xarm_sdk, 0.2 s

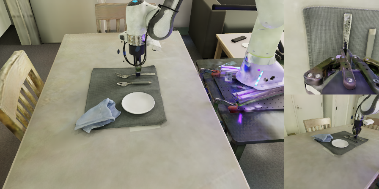R 524 -103 23, -2 2 -100, -3 100 2, 10. Camera 576 875 689, -6 -77 -63, -100 7 0
arm.set_servo_cartesian([523.9, -103.2, 23.0, 178.8, -1.2, -178.2])
arm.set_gripper_position(94)

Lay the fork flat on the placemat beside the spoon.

arm.set_servo_cartesian([531.2, -105.5, 16.3, 179.9, -0.3, -177.7])
arm.set_gripper_position(0)
